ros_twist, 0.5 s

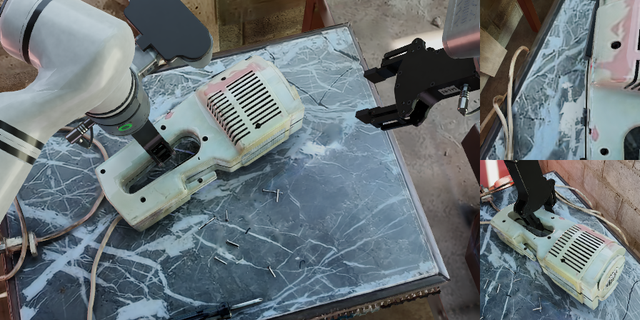R 403 -204 152, 31 53 -79, 87 -49 1, 45. L 456 37 55, 15 -11 -98, -90 -43 -9, 33. Camera 119 21 790, 36 -10 -93, -26 -96 0

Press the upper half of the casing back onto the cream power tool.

right_twist: {linear: {x: 0.000, y: 0.000, z: 0.000}, angular: {x: 0.00, y: 0.00, z: 0.00}}
right_gripper: {position: 0.046}
left_twist: {linear: {x: 0.004, y: -0.001, z: 0.001}, angular: {x: 0.00, y: -0.01, z: 0.00}}
left_gripper: {position: 0.045}
